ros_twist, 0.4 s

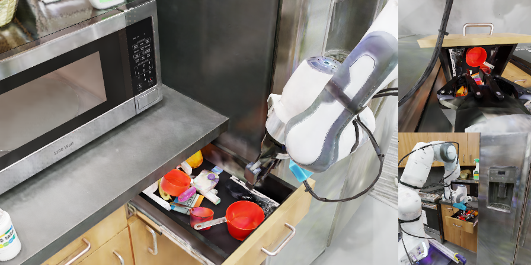R 557 36 1, 26 13 -96, -9 99 12, 34. Camera 101 603 720, 59 -51 -63, -66 -75 0

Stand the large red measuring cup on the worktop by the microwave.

twist: {linear: {x: 0.016, y: -0.018, z: 0.003}, angular: {x: 0.05, y: 0.00, z: 0.00}}
gripper: {position: 0.034}
